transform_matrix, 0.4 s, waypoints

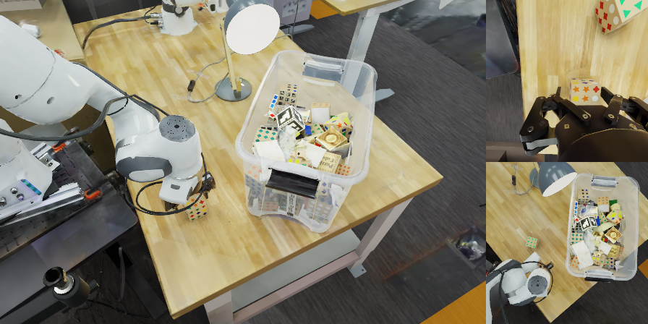R 316 -361 34, 3 11 -99, 98 -21 1, 88. Camera 93 -826 831, 42 46 -78, 74 -68 0
matrix: 0.211 0.977 0.030 0.316 0.971 -0.213 0.110 -0.361 0.114 0.006 -0.993 0.034; gripper: 0.088

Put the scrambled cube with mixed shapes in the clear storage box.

matrix: 0.212 0.977 0.019 0.319 0.972 -0.213 0.104 -0.368 0.105 -0.004 -0.994 0.028; gripper: 0.048
